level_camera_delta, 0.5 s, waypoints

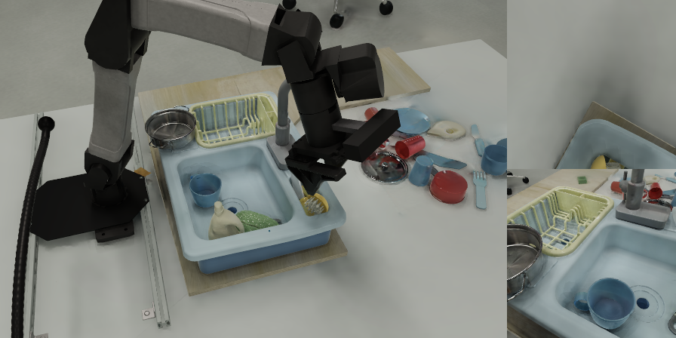R 106 551 563, 32 93 -19, -69 9 -72, 51. Camera 701, 0 68 73, 100 0 0

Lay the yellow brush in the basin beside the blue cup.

R497532496501498507501
